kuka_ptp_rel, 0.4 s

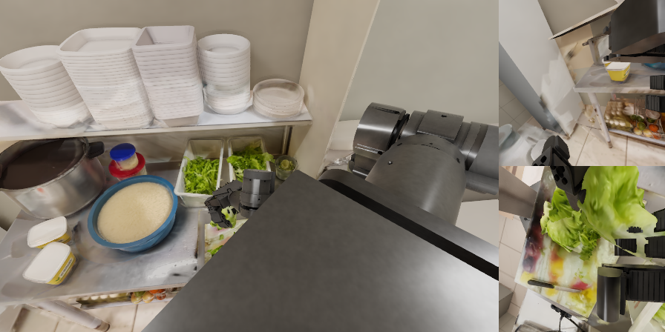R joints -100 82 -136 115 130 84 58, 360 -335 162, -37 24 -89, -48 77 41, 48, tips -58 -62 140, -75 -126 141, -43 -129 132, -6 -90 64. L joints -89 -73 -125 74 -69 -108 4, 437 390 193, 80 33 -50, 32 -94 -11, 129, tips -62 47 147, -94 191 126, -74 219 119, -11 105 32. Torso joints 353. Base. Head -48 48. Camera 36 -44 893, 43 -53 -73, -77 -64 1

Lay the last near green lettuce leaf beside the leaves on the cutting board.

R: PTP_REL {A1 1.18, A2 2.76, A3 -2.76, A4 -21.03, A5 -4.91, A6 -9.38, A7 16.23}
R: GRIP(46.7)
L: GRIP(129.0)
